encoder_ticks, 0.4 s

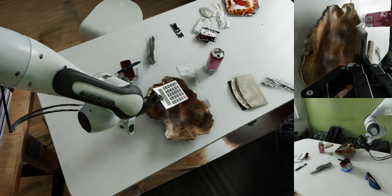R joints -14 40 18 -105 125 156 -55, 731 77 116, 71 45 -54, 54 14 83, 9. Camera 648 -308 897, 4 45 -89, 100 -8 0
1893,2498,2251,854,3465,3818,1417,9

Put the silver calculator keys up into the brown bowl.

1904,2542,2243,888,3496,3808,1369,0
